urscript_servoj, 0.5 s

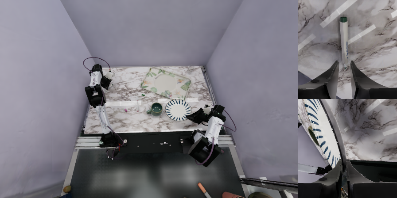R joints -38 49 31 -61 -46 12, 158 -266 115, 54 49 -68, -48 -49 -73, 7. L joints 12 139 122 -60 12 46, 488 427 33, 25 -14 -96, -56 -83 -3, 23. Camera -160 42 959, 49 -1 -87, -2 -100 0
servoj([-0.6683, 0.8613, 0.5469, -1.0598, -0.8049, 0.2171]) # right
rq_move(236) # right
servoj([0.2059, 2.4223, 2.1262, -1.0436, 0.2156, 0.8097]) # left
rq_move(187) # left

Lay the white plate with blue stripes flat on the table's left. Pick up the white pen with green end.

rq_move(255) # right
servoj([0.2009, 2.4716, 2.1350, -1.0120, 0.2161, 0.7848]) # left
rq_move(189) # left
